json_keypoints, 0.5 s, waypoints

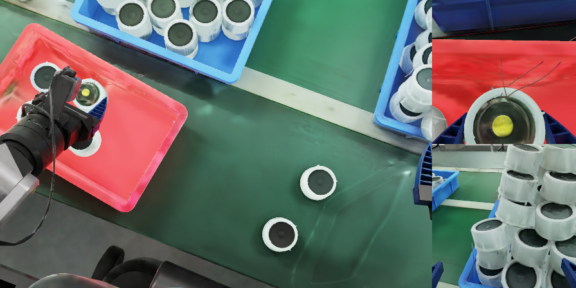R 431 -311 237, 92 28 -29, 28 -96 -5, 102. L 331 341 55, 71 -6 -70, -9 -100 0, 62. Camera 183 12 1047, 15 6 -99, 36 -93 0
{"right": {"points": [320.7, -344.1, 271.7, 413.7, -252.1, 239.6, 447.4, -369.4, 233.7]}, "left": {"points": [245.7, 349.0, 138.4, 327.8, 300.5, 54.8, 334.9, 382.3, 54.5]}}

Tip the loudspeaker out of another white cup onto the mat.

{"left": {"points": [245.7, 348.9, 198.4, 328.5, 308.8, 114.7, 334.2, 374.1, 114.6]}}
